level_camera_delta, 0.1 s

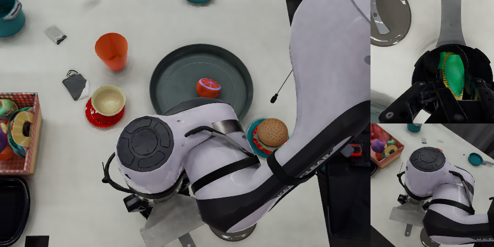R -47 759 130, 1 100 -2, -89 0 -45, 35. Camera 831, 0 93 36, 100 0 0

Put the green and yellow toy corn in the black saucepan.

R502507504503502501465
